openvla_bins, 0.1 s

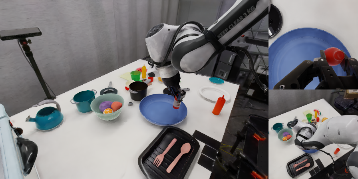R 210 40 635, 43 67 60, 33 50 -80, 29. Camera 496, -2 -85 -53

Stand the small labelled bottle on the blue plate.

129 132 130 128 128 128 0
